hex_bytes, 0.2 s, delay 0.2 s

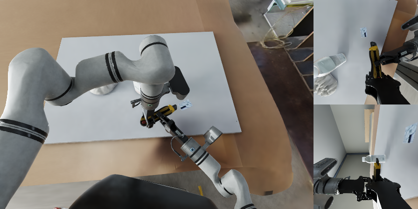R 11 582 216, -68 0 73, 0 100 0, 19. L -37 570 201, -11 99 -4, 31 0 -95, 43. Camera 721, 0 91 42, 100 0 0

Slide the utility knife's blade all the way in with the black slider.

8368177F57F680D7FB723800800800800800800FFF
